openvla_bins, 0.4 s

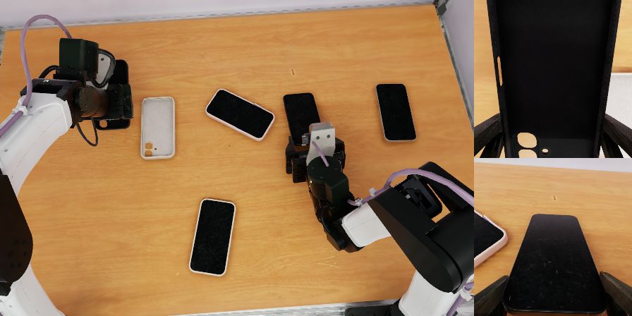R 155 -39 843, -9 -71 70, 99 -14 -2, 72. L -270 -115 836, 0 -10 100, 100 -6 -1, 75. Camera 816, -1 -35 -94

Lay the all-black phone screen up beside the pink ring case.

128 132 141 128 127 128 165 128 132 138 122 128 128 165
